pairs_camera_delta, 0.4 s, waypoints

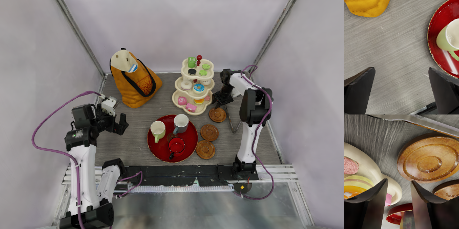R 278 -62 951, 1 50 87, 37 80 -47, 35. L -258 30 719, 34 -33 88, 91 36 -21, 86. Camera 854, -2 -50 -87

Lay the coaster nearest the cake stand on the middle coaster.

R: position x=+1 y=+11 z=+24 rotation rx=+0.6 ry=+0.0 rz=-0.4 grip=+1 | L: position x=+0 y=+0 z=+0 rotation rx=-0.1 ry=+0.0 rz=+0.0 grip=+1
